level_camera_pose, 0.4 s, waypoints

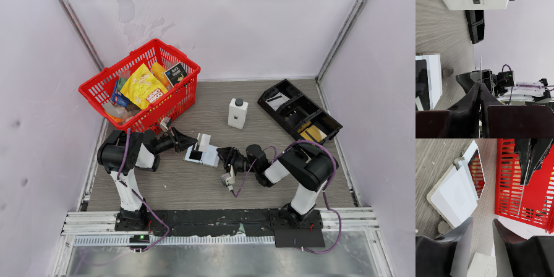R 22 887 439, -91 30 29, -23 -94 23, 28. L -87 843 483, 89 6 45, 6 -100 0, 0. Camera 952, -3 86 50, 100 3 0
R506722360409530529477406523028 L478711371589506545506400500000

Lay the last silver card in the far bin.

R502709361405514527487401504028
